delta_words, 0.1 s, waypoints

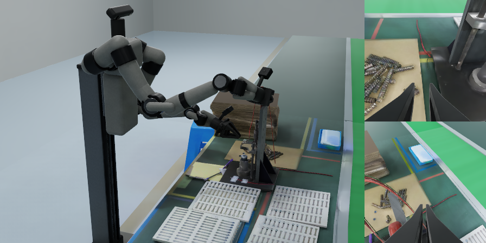R 353 505 1635, 67 41 62, 68 -1 -73, 4. L 256 742 1838, 83 36 -43, -46 0 -89, 17. Base. Camera 868, 0 34 94, 100 0 0

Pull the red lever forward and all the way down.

R left 10 down 5 away 10 open 1 L near 1 tipaway 0 open 1
